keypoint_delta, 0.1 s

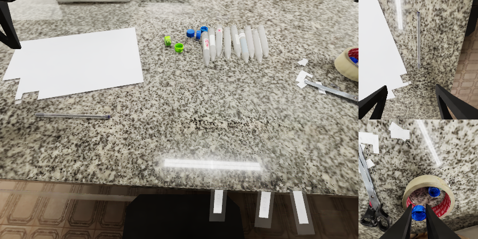R 391 206 277, 1 100 -3, 54 2 84, 20. L -237 139 170, 0 100 1, -4 1 -100, 69. Base. Camera 258, 0 87 50, 100 -1 0

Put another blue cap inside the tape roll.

R510501496507500517487499483 L500500500500500496500500505 B500500500
